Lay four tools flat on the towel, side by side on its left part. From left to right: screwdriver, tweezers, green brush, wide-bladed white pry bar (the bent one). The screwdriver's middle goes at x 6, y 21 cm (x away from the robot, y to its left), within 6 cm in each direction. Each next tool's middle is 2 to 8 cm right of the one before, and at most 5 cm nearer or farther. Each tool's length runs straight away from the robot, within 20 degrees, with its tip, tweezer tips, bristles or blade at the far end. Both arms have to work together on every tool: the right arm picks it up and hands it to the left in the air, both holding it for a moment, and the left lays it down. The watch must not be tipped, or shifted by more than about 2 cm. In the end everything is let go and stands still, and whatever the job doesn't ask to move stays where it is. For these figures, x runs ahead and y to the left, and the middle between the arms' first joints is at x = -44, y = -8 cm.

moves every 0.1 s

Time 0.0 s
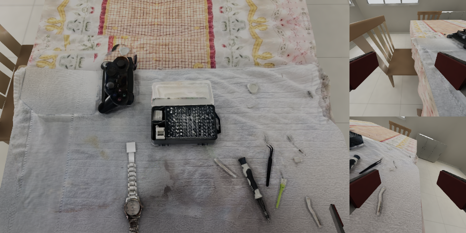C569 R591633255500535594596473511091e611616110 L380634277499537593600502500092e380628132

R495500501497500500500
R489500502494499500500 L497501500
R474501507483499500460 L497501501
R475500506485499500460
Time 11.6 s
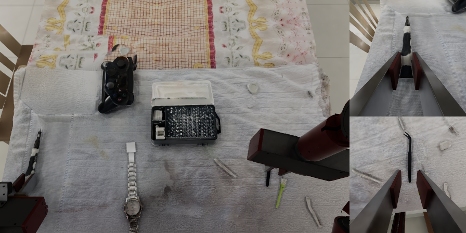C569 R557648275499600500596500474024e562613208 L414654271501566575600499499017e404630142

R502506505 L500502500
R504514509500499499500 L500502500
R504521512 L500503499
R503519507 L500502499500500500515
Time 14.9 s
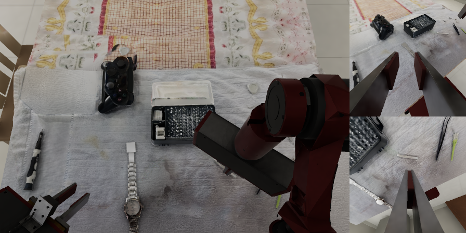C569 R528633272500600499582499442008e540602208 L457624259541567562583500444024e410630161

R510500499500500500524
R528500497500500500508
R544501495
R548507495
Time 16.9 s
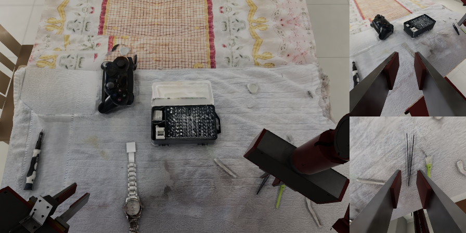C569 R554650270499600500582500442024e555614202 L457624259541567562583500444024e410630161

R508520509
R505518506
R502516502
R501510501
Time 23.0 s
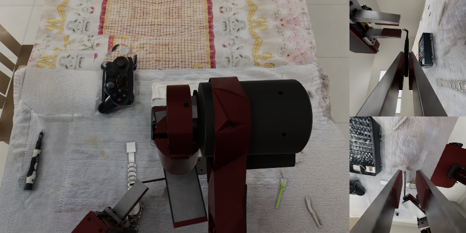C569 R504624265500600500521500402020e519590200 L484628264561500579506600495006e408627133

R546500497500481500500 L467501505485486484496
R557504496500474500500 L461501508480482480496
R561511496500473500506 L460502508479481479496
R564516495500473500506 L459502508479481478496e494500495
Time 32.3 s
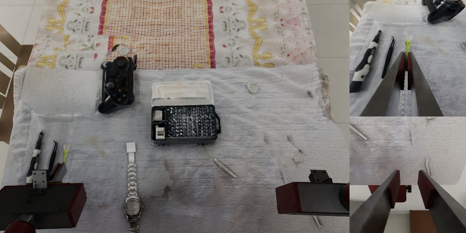C569 R567637253499600500600501501028e571619200 L435651277498567575600499504004e439617145

R545517492500483499500 L497517501
R533518494500489499500 L499511500
R517517496500494500500e510507486 L499506500
R506515499 L499503500
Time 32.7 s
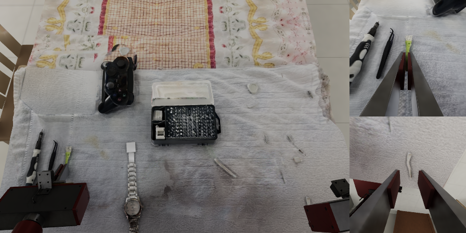C569 R578644251500600500599500516028e582623194 L434655277496567575600500505004e439617144

R500512500
R500509499
R500505499
R500502500
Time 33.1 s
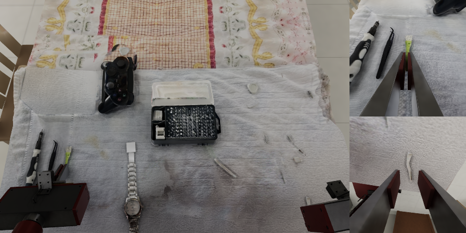C569 R579647251500600500599500516028e582624192 L434655277496567574600500505004e438617144

hold
hold
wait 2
R500503502 L500500500500500500515
R499506505 L500500500500500500515
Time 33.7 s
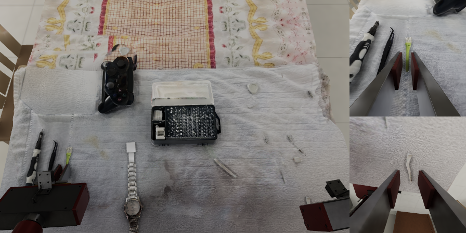C569 R579648251500600500599500516028e582624192 L434655277496567575600500505013e438617144

R498514508 L500496499
R498521511 L500493498
R499520508 L500483495
R499516503 L501475492
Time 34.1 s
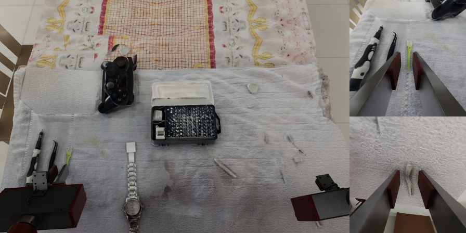C569 R578656255500600500599500516028e581624190 L433650275496567574600500505018e439617143

R500510500 L501478493
R500505500 L500484495
R500502500500499500471 L500491497
R500500500500499500471 L501497499
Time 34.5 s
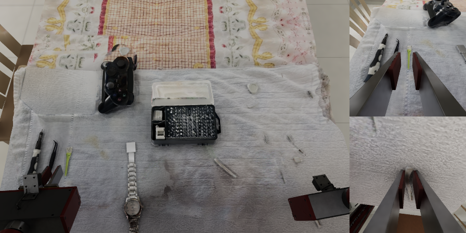C569 R578657255500600500599500516012e581625189 L433644274496567575600500506018e442615143

R500500500500500500488
R500500500500500500488
R500500500500500500488
hold
R500496500 L500498500500500500504
R500491500 L500496500500501500505
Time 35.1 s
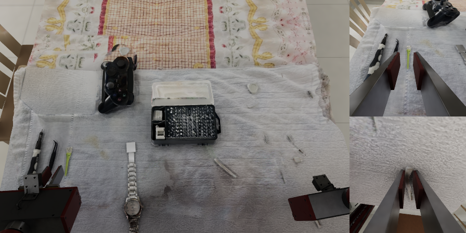C569 R578657255500600500599500516012e580624190 L434644273496567574600500505022e442615143

R495474500500502500490 L507484497500504500500
R490459501500504500490 L513472495500507500500
R471455504500513500490 L525466492500514499500
R454455506500521500490 L535461489500520499500
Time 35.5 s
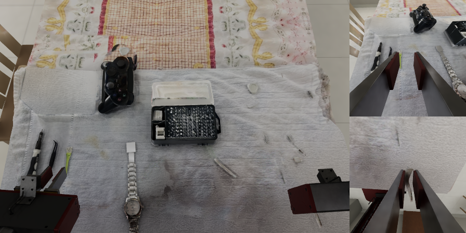C569 R569640256500600499600500501012e573620199 L442632270509567574599500489023e443615145

R444469507500524500490 L539469487500522500500
R439482507501526500490 L539478487500522500500
R436492506500527500490 L539488486500522499500
R437497506500526500490 L538496486500521499500
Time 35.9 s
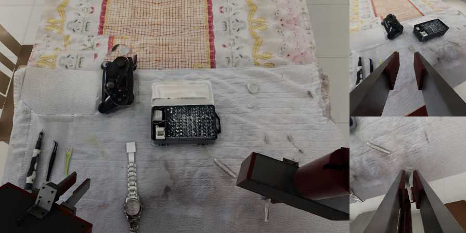C569 R547634259500600499594499465012e552613202 L457624265530567568592499460023e440618150

R436499506500526500490 L538498486500522500500
R435499506500527501490 L539499486501523500500
R435499505500526501490 L538500487501522500500
R438499505500526500490 L536500487500521500500
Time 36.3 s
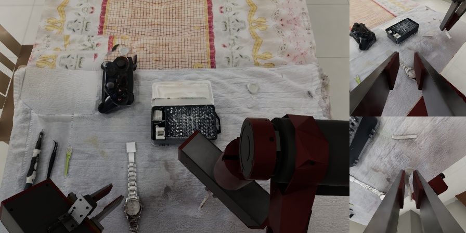C569 R517634262500600499567499426012e529601198 L476623258554566553570500429023e434621156

R444499505501524500490 L532502491500516500500
R449498505501521500490 L526504496500512500500
R465498503500513500490 L518507501500507500500e494503510
R480499502500507500490 L512508505
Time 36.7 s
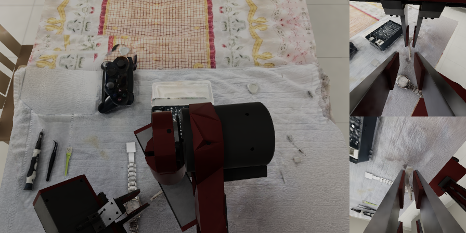C569 R498633264500600499545499411012e518592196 L486625256561566544558500419023e432622161

R492500501500504500490 L506506503
R497500500 L502503501
hold
hold
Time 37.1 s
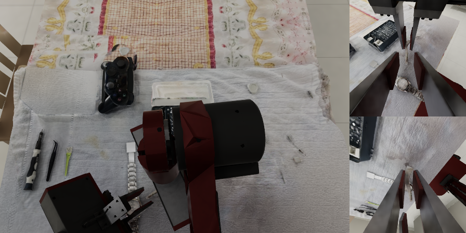C569 R497633264500600499543499410012e518591196 L487626257561566544558500419023e432622161

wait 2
L502503502
L504505503
L507511505499498499500
L509515507
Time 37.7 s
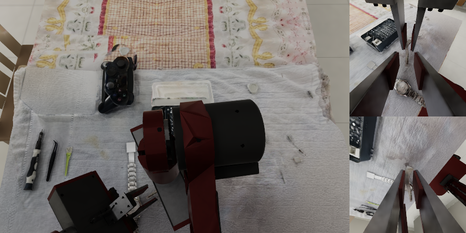C569 R497633264500600499543499410012e518591196 L488629259561566544559500419023e432622161

L506511505500499500500
L503506503
L501503501500499500478
L500500500500499500478
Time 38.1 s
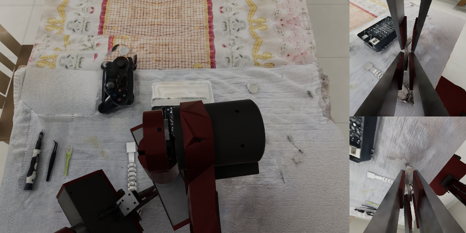C569 R497633264500600499543499410012e518591196 L490632260560566545560500420007e432622160

L500500500500500500494
L500500500500500500494
L500500500500500500494
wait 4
R500500500500500500518
R500500500500500500518
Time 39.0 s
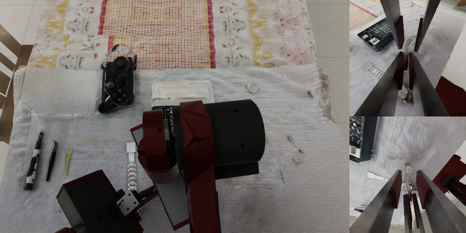C569 R497633264500600499543499410026e518591196 L490632260560566545560500420007e432622160

R502496501500500500507 L500500499
R504493502 L499500499
R508489503 L495500498
R511487504 L491500496
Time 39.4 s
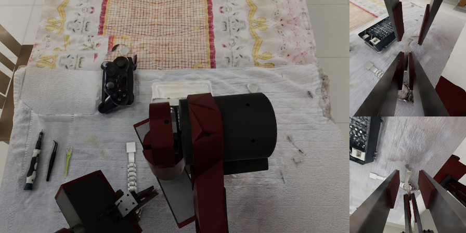C569 R499630265500600499543499410029e518591198 L489632260560566545561499420007e432622159

R521491502 L479501502500491500494
R530495500 L469501508500483500494
R539498498 L456503515500474501494
R544500497 L447504521500467501494
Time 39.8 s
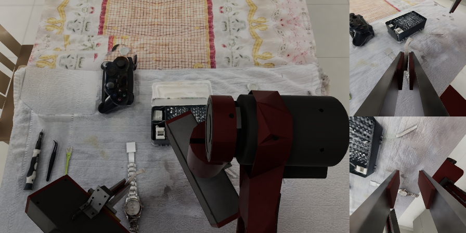C569 R511627265500600500543500410029e522594200 L476633264547566558578500438007e434621152

R546501497 L444512523500464500494
R544501497 L443519523499464500494
R536501497 L448524521499467501495
R516500499e507505502 L473514511500483501495e502498500
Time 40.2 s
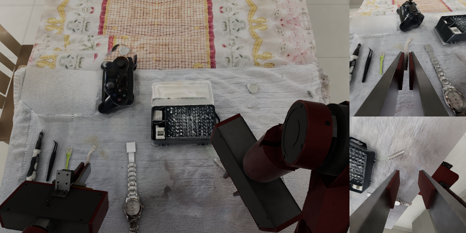C569 R529628264501600500543500410029e531600201 L452641274509567574599499488007e447612145

R513500499 L475515510501484500495e500500504
R511500499 L473524511500484501495
R505501500 L481527507499489501495
L491522504500495500495
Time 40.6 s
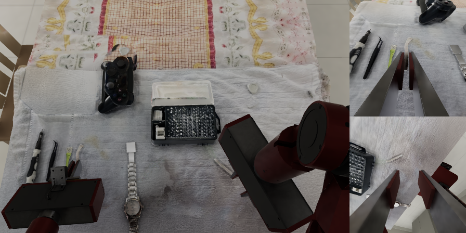C569 R533628263501600500543499410029e532601202 L443649278495567574600499507007e447612145

L497519500e490507499
L498512500
L499507500
L500503500
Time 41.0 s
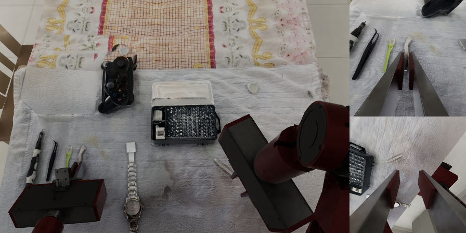C569 R533628263501600500543499410029e532601202 L443655278495567574600499507007e445614145

hold
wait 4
L500501499
L500502500
L500501500500500500515
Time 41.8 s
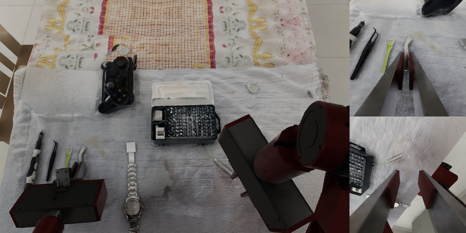C569 R533628263501600500543499410029e532601202 L443655278495567574600499507007e444614145

L500500500500499500515
hold
hold
hold
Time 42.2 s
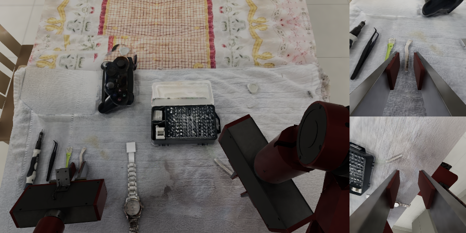C569 R533628263501600500543499410029e532601202 L443655278494567574600499508022e445614145

hold
L500495500
L500491500
L498479494500501500500
L497468489500502500500
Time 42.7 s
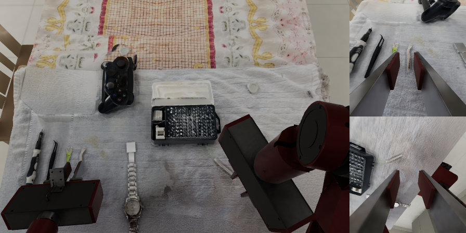C569 R533628263501600500543499410029e532601202 L442650277494567574600500507022e446613145

L495468481500504500500e496501487
L493473472500505500500e491504480
L494480475500504499500
L496488479500503499500
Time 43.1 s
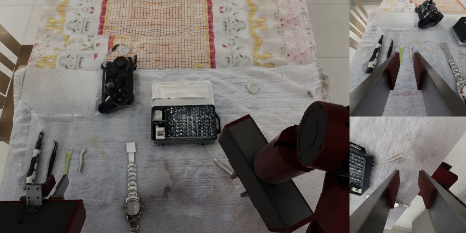C569 R533628263501600500543499410029e532601202 L439638267500567574600499501022e444613138

L498494488
L499498496
hold
hold
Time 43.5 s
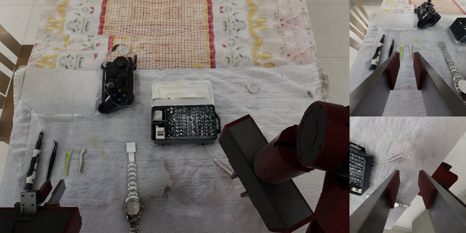C569 R533628263501600500543499410029e532601202 L439637265501567575600499500022e443613136

hold
hold
hold
hold
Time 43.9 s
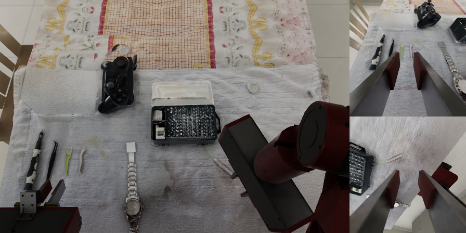C569 R533628263501600500543499410029e532601202 L439637265501567575600499500022e443613136

hold
hold
hold
hold
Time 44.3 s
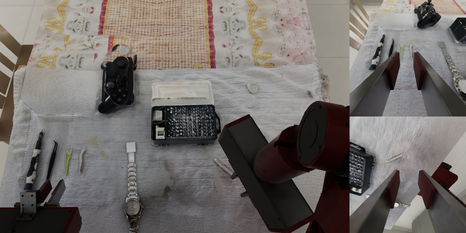C569 R533628263501600500543499410029e532601202 L439637265501567575600499500022e443613136

hold
hold
hold
hold
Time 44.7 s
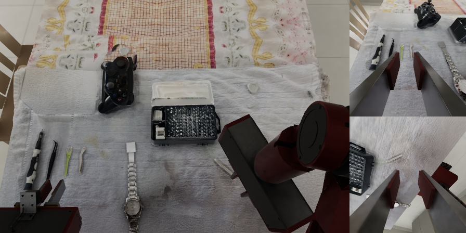C569 R533628263501600500543499410029e532601202 L439637265501567575600499500022e443613136

done
